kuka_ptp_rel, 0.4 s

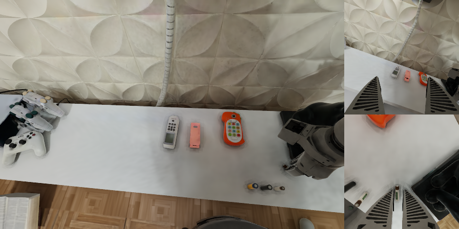R joints 41 4 -136 -46 105 -66 14, 528 -103 22, -2 -14 -99, 75 -66 8, 23. L joints 123 -18 -13 -166 -19 29 -12, 342 276 228, 92 2 -39, 14 -94 30, 119. Camera 408 233 565, 47 11 -87, 9 -99 -8

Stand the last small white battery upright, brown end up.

R: PTP_REL {A1 -0.48, A2 1.29, A3 -1.52, A4 1.81, A5 -0.13, A6 0.33, A7 2.06}
R: GRIP(16.5)
